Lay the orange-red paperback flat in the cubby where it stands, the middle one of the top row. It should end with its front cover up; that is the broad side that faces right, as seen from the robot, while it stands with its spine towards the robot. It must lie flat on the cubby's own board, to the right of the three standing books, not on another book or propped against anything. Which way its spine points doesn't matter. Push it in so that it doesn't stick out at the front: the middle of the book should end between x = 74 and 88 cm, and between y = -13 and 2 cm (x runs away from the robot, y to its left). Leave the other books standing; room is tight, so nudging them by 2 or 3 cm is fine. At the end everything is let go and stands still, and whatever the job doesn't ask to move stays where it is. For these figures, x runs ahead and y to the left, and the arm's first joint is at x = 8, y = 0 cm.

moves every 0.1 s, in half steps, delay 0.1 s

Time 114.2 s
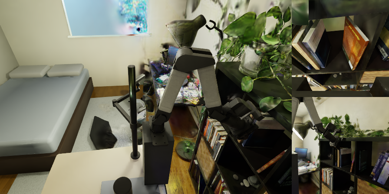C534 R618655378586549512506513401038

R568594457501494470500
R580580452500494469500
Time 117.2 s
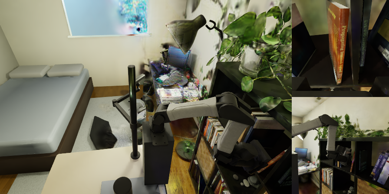C534 R638689364593532516512515402038

R557538510494494489500
R561528517493492488500
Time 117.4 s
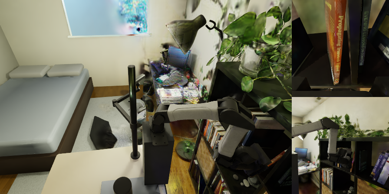C534 R641693363594531516512514402038

R562510522496492485500
R562496522497494484500
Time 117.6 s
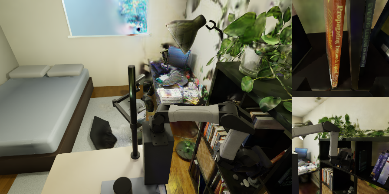C534 R646696364594528517514512402038

R560490523500494484500
R559488524501494486500
